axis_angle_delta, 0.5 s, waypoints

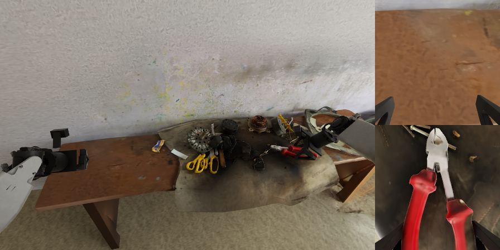R 695 -439 28, 16 45 -88, 92 -38 -3, 69. L 556 463 154, 62 5 -78, 10 -100 1, 89. Base. Camera 154 61 693, 74 0 -67, 0 -100 0

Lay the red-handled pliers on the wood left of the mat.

right position: -1.3 2.2 6.5; rotation: -0.36 -0.93 -0.12 0.7; gripper: 2.8
left position: 0.0 0.0 0.0; gripper: 8.9
base: 0.0 0.0 0.0
